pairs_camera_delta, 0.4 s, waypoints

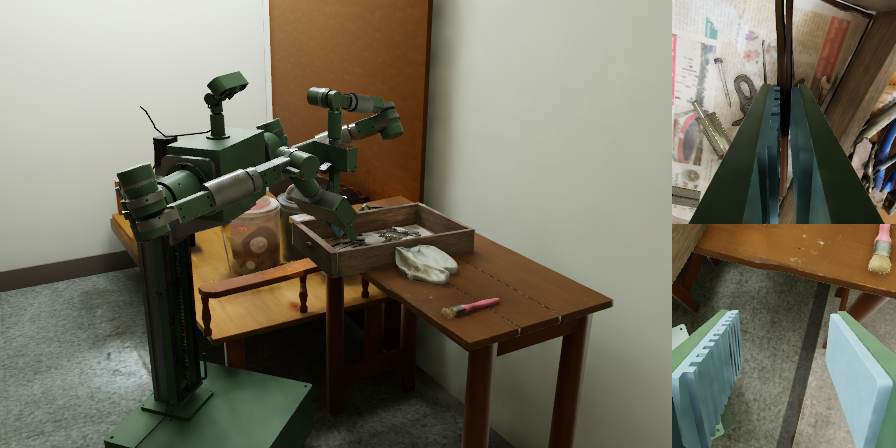R 24 22 1600, 47 57 68, 69 25 -68, 39. L -5 -103 2045, -1 94 35, -69 -26 68, 5. Camera 804, 0 -94 -34

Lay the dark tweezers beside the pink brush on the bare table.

R: position x=+0 y=+0 z=+0 grip=-1 | L: position x=+1 y=-6 z=-4 rotation rx=+0.0 ry=+0.5 rz=+0.0 grip=-5
